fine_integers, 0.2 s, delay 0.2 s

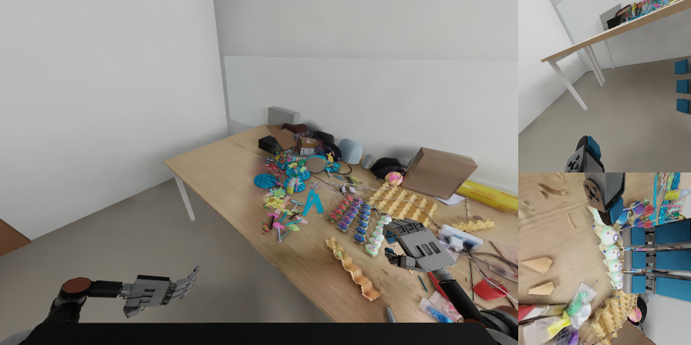R 509 -536 85, 44 -14 -89, -82 34 -46, 14, tips -98 -71 132, -87 -93 123, -63 -110 120, -37 -126 116. L 457 433 -93, 88 28 -37, 28 -96 -5, 144, tips -104 36 147, -157 205 127, -127 221 126, -94 234 127. Base. Camera 123 1 729, 81 0 -58, 0 -100 0
50874,-53612,8548,-15603,23232,-5314,1366,-9849,-7080,13201,-8700,-9277,12257,-6298,-11046,12004,-3737,-12567,11629,45687,43266,-9258,-24326,-3024,-16263,14443,-10416,3557,14709,-15692,20464,12701,-12658,22111,12627,-9449,23448,12680,0,0,0

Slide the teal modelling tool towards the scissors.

47413,-57938,6508,-18017,23069,-4521,1425,-9809,-7102,13188,-8668,-9227,12212,-6246,-10958,11926,-3732,-12557,11620,45670,43263,-9268,-24327,-3036,-16260,14449,-10446,3557,14707,-15694,20467,12699,-12661,22116,12624,-9453,23456,12676,-5,2,6
